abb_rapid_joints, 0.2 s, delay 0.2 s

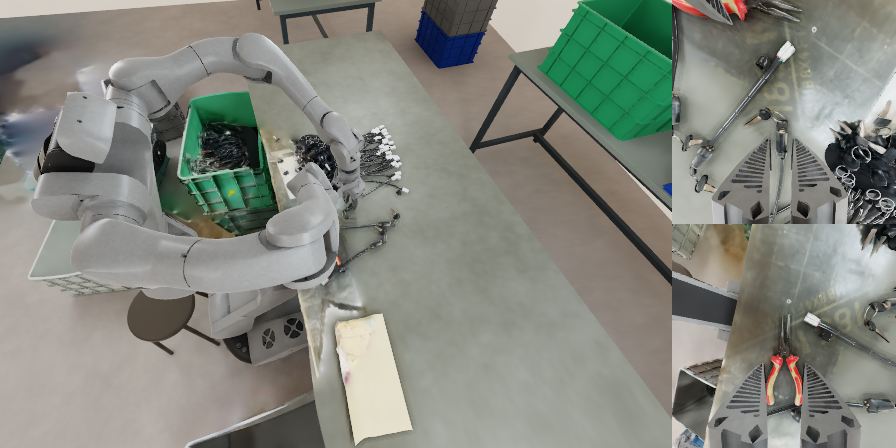R joints 35 -27 -125 -117 57 -54 28, 389 -73 31, -1 0 -100, 97 25 -1, 65. L joints -26 24 121 -85 0 0 -62, 548 88 28, 12 7 -99, -48 87 0, 37. Camera 302 -506 949, 15 49 -86, 96 -29 1
T_ROB_R: MoveAbsJ [35.4,-27.3,-125.0,-117.4,57.1,-54.3,28.1], vmax, fine, tool0;
T_ROB_R: g_MoveTo 65.1;
T_ROB_L: MoveAbsJ [-25.8,23.7,121.2,-84.7,-0.1,0.5,-61.8], vmax, fine, tool0;
T_ROB_L: g_MoveTo 36.9;

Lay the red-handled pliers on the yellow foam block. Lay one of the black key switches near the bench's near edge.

T_ROB_R: MoveAbsJ [34.1,-27.0,-125.5,-116.8,56.3,-53.9,27.1], vmax, fine, tool0;
T_ROB_R: g_MoveTo 65.7;
T_ROB_L: MoveAbsJ [-24.9,23.0,121.6,-83.4,0.4,0.2,-61.0], vmax, fine, tool0;
T_ROB_L: g_MoveTo 38.1;
